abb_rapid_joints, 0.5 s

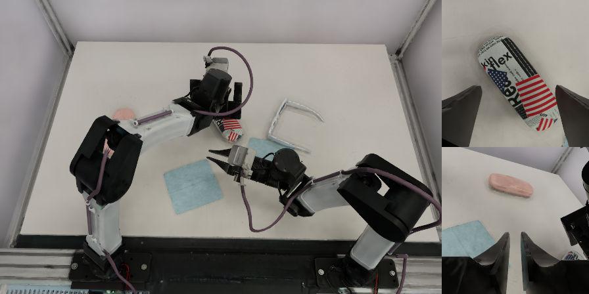R joints 48 97 28 72 -25 -22, 245 56 150, 29 96 6, 87 -29 41, 12. L joints -36 110 76 -3 -18 -20, 439 40 91, 76 -17 -63, -14 -98 11, 85. Camera -176 17 938, 49 2 -87, 3 -100 -1
T_ROB_R: MoveAbsJ [47.7,96.7,28.2,71.7,-25.4,-21.8], vmax, fine, tool0;
T_ROB_R: g_MoveTo 12.4;
T_ROB_L: MoveAbsJ [-36.2,110.1,75.8,-2.6,-17.9,-20.3], vmax, fine, tool0;
T_ROB_L: g_MoveTo 84.6;

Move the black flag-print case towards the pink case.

T_ROB_R: MoveAbsJ [47.8,95.9,26.3,73.9,-23.8,-21.6], vmax, fine, tool0;
T_ROB_R: g_MoveTo 12.0;
T_ROB_L: MoveAbsJ [-40.0,124.9,105.9,-39.1,-34.0,-46.4], vmax, fine, tool0;
T_ROB_L: g_MoveTo 85.2;
